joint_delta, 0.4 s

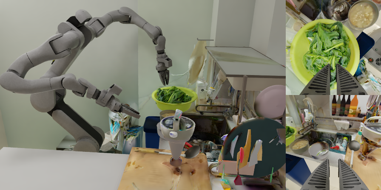R joints -115 -25 18 -161 28 -38 -3, 357 -205 210, 82 22 -53, 26 -97 0, 29. L joints -82 60 151 -105 -68 55 -22, 503 400 207, 17 6 -98, -76 -62 -17, 17. Camera 519 -1485 796, -10 93 -34, 99 10 0

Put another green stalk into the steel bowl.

R500500500500500500500502 L502509498499517505488502
